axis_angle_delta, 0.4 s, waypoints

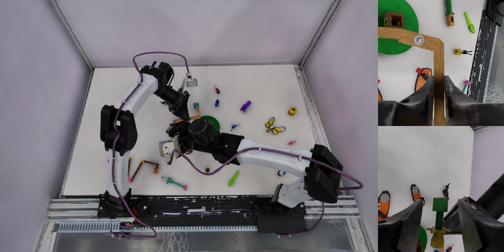R 229 98 225, 36 84 -41, 64 9 76, 49. L 330 45 159, -27 -77 -57, -75 -20 63, 12. Camera -150 17 968, 48 2 -88, -1 -100 -3

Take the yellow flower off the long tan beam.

right position: 0.2 0.1 0.0; rotation: 0.15 -0.40 -0.91 0.4; gripper: 0.9
left rotation: 0.60 -0.41 0.68 0.5; gripper: 0.0
